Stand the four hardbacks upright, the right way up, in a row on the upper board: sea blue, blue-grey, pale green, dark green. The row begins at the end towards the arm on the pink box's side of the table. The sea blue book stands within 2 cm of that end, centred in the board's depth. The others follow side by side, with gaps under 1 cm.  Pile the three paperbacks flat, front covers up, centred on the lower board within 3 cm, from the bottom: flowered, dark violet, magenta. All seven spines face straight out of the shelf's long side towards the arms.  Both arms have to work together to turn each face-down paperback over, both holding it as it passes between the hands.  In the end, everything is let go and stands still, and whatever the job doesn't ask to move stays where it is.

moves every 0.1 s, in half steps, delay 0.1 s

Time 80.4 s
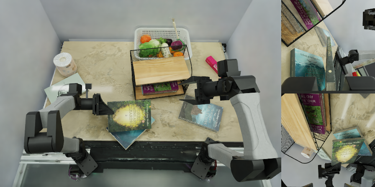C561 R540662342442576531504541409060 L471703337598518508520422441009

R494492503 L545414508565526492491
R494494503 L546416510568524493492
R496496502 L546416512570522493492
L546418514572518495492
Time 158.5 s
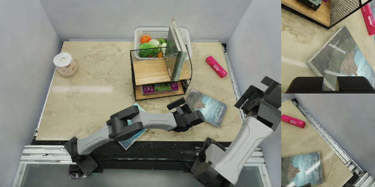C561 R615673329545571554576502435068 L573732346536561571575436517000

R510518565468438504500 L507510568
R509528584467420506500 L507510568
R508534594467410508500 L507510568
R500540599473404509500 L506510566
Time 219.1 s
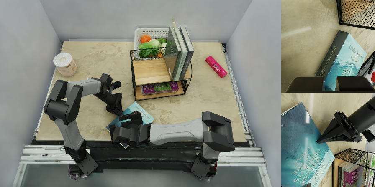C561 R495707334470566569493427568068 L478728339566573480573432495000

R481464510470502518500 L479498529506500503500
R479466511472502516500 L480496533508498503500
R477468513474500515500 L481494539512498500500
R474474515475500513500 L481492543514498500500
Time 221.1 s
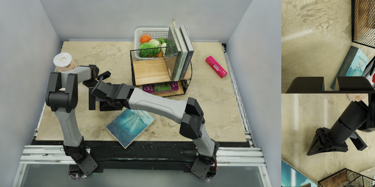C561 R471694356464578551504447585068 L463727355566573482573432494000

R503510496494498497500 L487494522508500503500
R504510498494498497500 L488496518506500503500
R500506500 L491498511
L497500504
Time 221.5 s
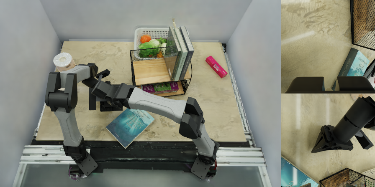C561 R472695356465580548503449586068 L462726357565574485574433492000

hold
hold
hold
hold
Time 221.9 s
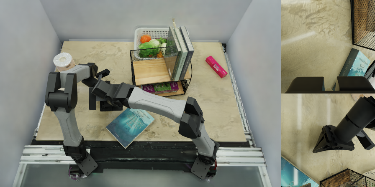C561 R472695356464580548502450586068 L462726358565575485574434492000

R529526462511500493500 L511480491
R559552426520502485500 L524462481
R596570395529498472500 L555458455504498499500
R604556380537492473500 L584456429506498499500
R605538392542488479500 L590464412
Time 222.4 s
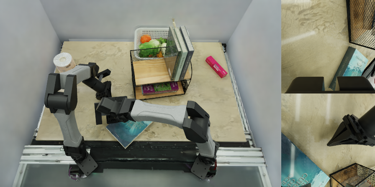C561 R480707344471580552493444582068 L465724355564575485575434490000

R609528405544488482500 L577478410494494497500
R603526422545490486500 L546488438490490497500
R598526431545490488500 L523490459490492499500
R570508461534496496500 L511490478494494499500
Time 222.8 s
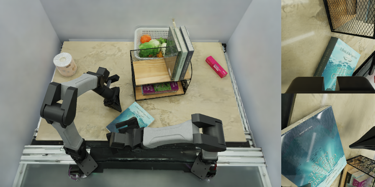C561 R495716327474573563474432568068 L475721344564575486575434490000

R543490487523502503500 L510492483
R518476502513506510500 L508492483
R515478504509506511500 L508492483
R514482502507504509500 L508494487
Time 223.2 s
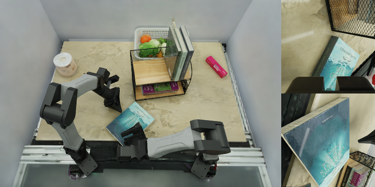C561 R500718323475568569469427561068 L476720344564575486575434492000

R514484500505504509500 L505496491
R512488500505504507500 L503498494
R508496499
R506502497
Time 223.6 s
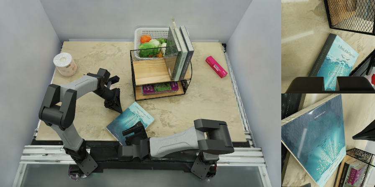C561 R501716324474565572474424559068 L477720342565575486575434493000

R502502498
R499502496
hold
hold
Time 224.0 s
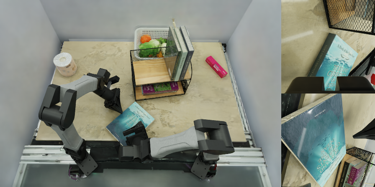C561 R502716324474564572474424559068 L477720342565575486574434493000

hold
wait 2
R496516501 L500516498
R494534499 L501532496
R496544499 L501538492
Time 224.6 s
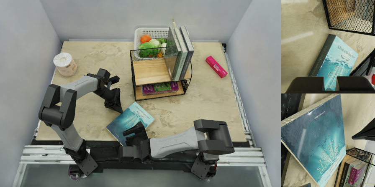C561 R500716324472563572477423559068 L477721343566574487574433491000

R502554500499500492500 L499536490
R508552499498500488500 L499532494492498501500
R508546499499500490500 L497532494492498503500
R506534499499500492500 L495534493491498505500
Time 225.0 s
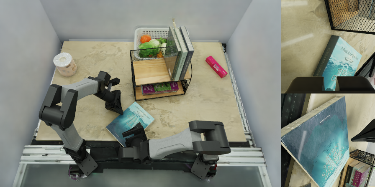C561 R500721324472563572477423559068 L477724342566574489573433489000

R504528499499500492500 L491534493491498507500
R502524504499500490500 L485538492491500511500
R499522506499498492500 L479542493492500517500
R493520511499500492500 L475546493495500521500
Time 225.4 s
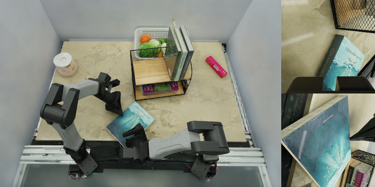C561 R500722324472563572477423559068 L477727341565575488574434490000

R490520513501498490500 L473546493495502521500
R488514516501498492500 L477542491494502519500
R482506520501500496500 L476544487494502519500
R481496525504502498500 L482540482492504515500
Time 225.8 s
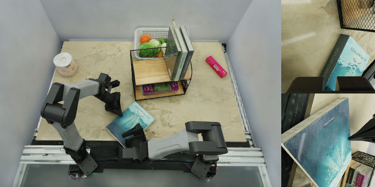C561 R499723324471563572477422559068 L476728341563576488576435491000

R479490525506504501500 L485538476490504513500
R473484526509504505500 L488536471487504512500
R469478526509506507500 L490536467485504510500
R471478526509506507500 L488536469485504512500
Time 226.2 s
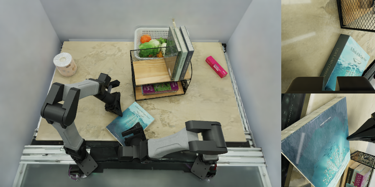C561 R499723325471563572477422558068 L476728341563576488576435491000

R471478526509506507500 L488536469485504512500
R471478526509506507500 L488536469485504512500
R471478526509506507500 L488536469485504512500
R471478526509506507500 L488536469485504512500
R471478526509506507500 L488536469485504512500
R471478526509506507500 L488536469485504512500
R471478526509506507500 L488536469485504512500
R478488519506504501500 L485538474488504514500
R486496514504502498500 L481540478490504515500
R491504509501500494500 L480542482492504517500
R497510504499498492500 L478542485492502517500
R498512502499498490500 L478542485492502517500
R498514502497498490500 L478542485492502517500
R498514502497498490500 L478542485492502517500
R497514504497498490500 L478542485492504517500
R493512507497498490500 L478542485492502517500
R487512512497498490500 L478542485492502517500
R486512514497498492500 L480542484492502517500
R482512516497498492500 L480540482492504515500
R480510515 L481540480490504515500
R478508515499500496500 L483540478490504513500
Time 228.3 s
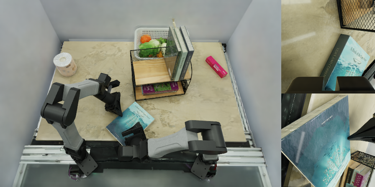C561 R499723326472563572475422558068 L476728341563576488576435491000

R476504517502504502500 L485538476488504514500
R472500520503504506500 L487538473488504514500
R469496522507506509500 L486538472485504512500
R465490525510508513500 L488536469485504512500
R467490524509508511500 L490536469485504512500
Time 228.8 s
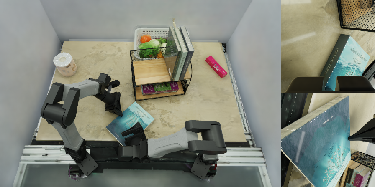C561 R499723326472563572474422558068 L476728341563576488576435491000

R467492524507508511500 L488536469485504512500
R467492524507508511500 L488536469485504512500
R467492524507508511500 L488536469485504512500
R467492524507508511500 L488536469485504512500
R467492524505508511500 L488536469485504512500
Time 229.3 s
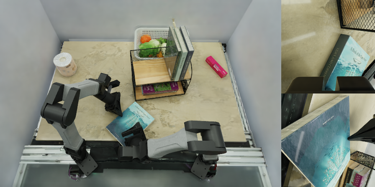C561 R499723326472562573474422557068 L476728341563576488576435491000

R467492524505508511500 L488536469485504512500
R467492524505508511500 L488536469485504512500
R465478529508508513500 L486540470485504512500
R464464531510510513500 L482542470483504512500
R462450535508510515500 L480542472483504510500
R461434539506512519500 L481542476483504510500
R459422544503514522500 L479540480483504510500
R459410545499514526500 L478538487485504512500
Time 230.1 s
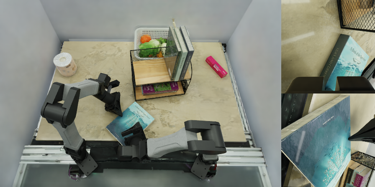C561 R499723326474565571473424560068 L476728341565575487575434492000

R458400550496516533500 L477536493487504512500
R456394552494516535500 L477536497489504511500
R452396554492516535500 L476534501491504511500
R450400553490516535500 L476532503493506511500
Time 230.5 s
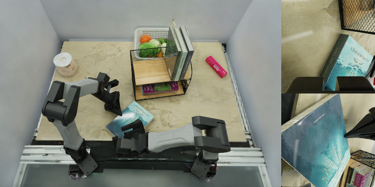C561 R499718328474570567478429567069 L476728342566574485574433494000

R446404553491514537500 L478530505495506511500
R442406554489514538500 L481528508495504509500
R440414554488512536500 L483526508495504507500
R436420554488512534500 L483522510497502506500
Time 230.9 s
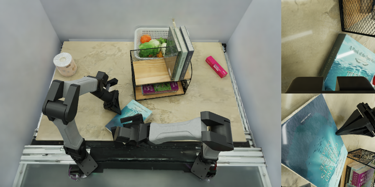C561 R497711333474575560486435575069 L474727344566573485574433494000

R434426553488510532500 L485520510497504504500
R434434553488510530500 L487518512497504504500
R432446553487508528500 L488518514498502502500
R436462552485508522500 L490516513
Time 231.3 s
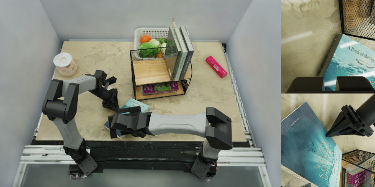C561 R493703338470577557495440579068 L473726346567573487573432494000

R438478550484506514500 L488518514
R439492546483504510500 L488518516498504502500
R441502546483502508500 L486520516
R441512546482500504500 L482522516499502504500
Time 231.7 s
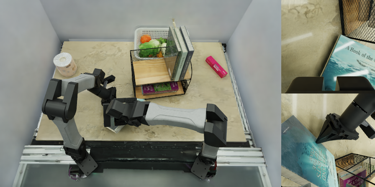C561 R488697343468578554501443582068 L471726348567573488573432493000

R441518546484498502500 L474522521
R445526545486498500500 L467520524497504504500
R449536541485496496500 L462518531497504504500
R454542538485494492500 L458516536501504504500
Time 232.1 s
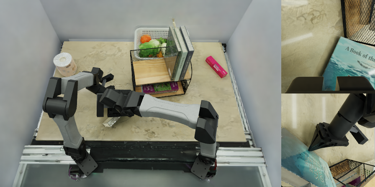C561 R480692350465577553505445583068 L469726350567573487573432493000

R458548536487494490500 L455510542502502504500
R460552533487494490500 L455506546505502505500
R464556533487494490500 L457508544505502505500
R466558531487494490500 L459510542502504504500
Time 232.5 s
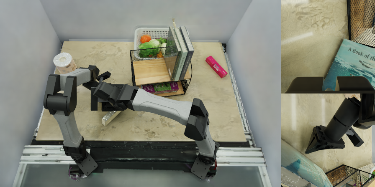C561 R474690355464577553506445583067 L464726354567573486573432493000

R476560521485494490500 L468512530
R487562512484494488500 L477514523
R497564504484494488500 L484512514
R497562504486494488500 L486512514
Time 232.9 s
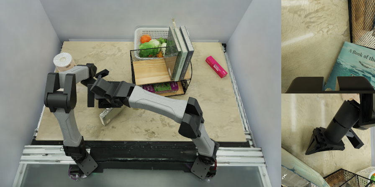C561 R470690358463576553506445583067 L462726357567573486573432491000

R499564504486496488500 L486512514
R499564504486496488500 L487510510
R499564504486496488500 L491506505
R498562502486496488500 L494502503
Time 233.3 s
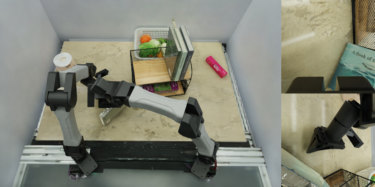C561 R470690358463576553506445584067 L460727358566574486574433491000

R498562502488496485500
R498562502488496485500
R500562502488496487500
R502562500488496487500
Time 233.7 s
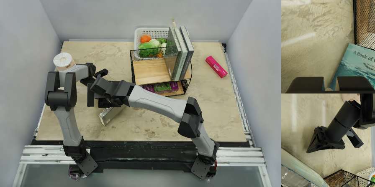C561 R470690359462576552505445584067 L460727359565574486574433491000

R502562500488498485500
R497560504488498485500 L497498504500498500540
R491556511488498487500 L493496507500498500540
R488554514488498487500 L493496509500500500540
R488552514488496487500 L493496507500500500537
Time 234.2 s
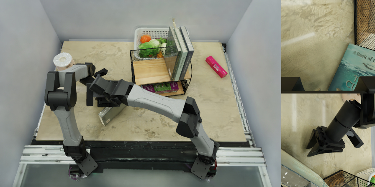C561 R469690360463577552505446584067 L459727360566574486574433492048

R489550511489496489500 L497498504502502500520
R493550509489496489500 L498500502502500500508
R497544504491498491500
R499540504493498491500
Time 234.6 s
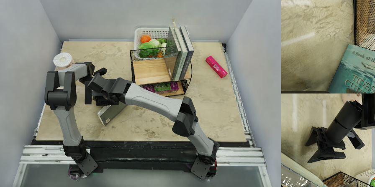C561 R467690361463577551505446584067 L458727360566574486574433492068

R499532504493498493500
R499522504495498495500
R499514504498498496500
R497506504500498498500
R497496506500500500500
R497486506502500502500
R497472504 L496490501505504505500
R497456504 L492482501507508509500
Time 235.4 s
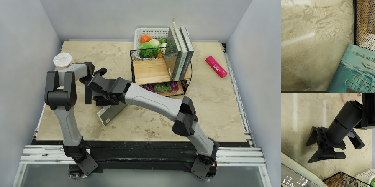C561 R468690361464578551504447584067 L458727360565574486574433492068

R510442503496496513500 L481452510521518520500
R524442499488492520500 L474422519534528528500
R567438489474486534500 L471388524549536538500
R601418483464482549500 L476368519558542543500
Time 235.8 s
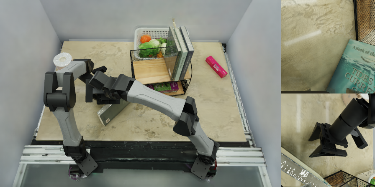C561 R470686360460579546504451587067 L454721360557581485579441483068

R621408468461478561500 L488366500556540543500
R619412455464474569500 L496372486552536544500
R614434433466470569500 L520392465545530541500
R611452419466468567500 L540408453543526537500
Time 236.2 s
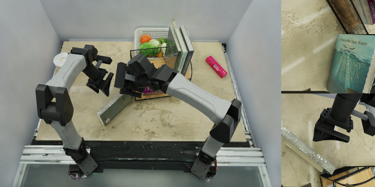C561 R492673358435569532514470594067 L453700360537593499582467453068

R610460411468468569500 L555438443538522531500
R609460405473470574500 L561460438536516528500
R606458400477472575500 L547498454527508521500
R605458392477472573500 L530528468516500516500
